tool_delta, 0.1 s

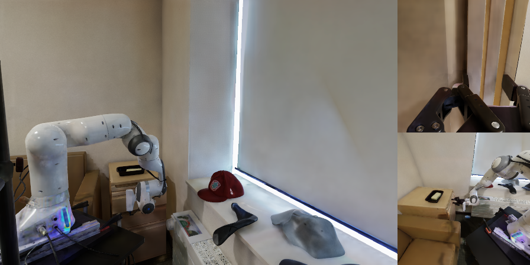R -422 580 1352, -44 4 90, 0 -100 5, 56. Camera 521, 0 12 99, 100 -2 0

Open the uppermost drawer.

R501527472496501498499
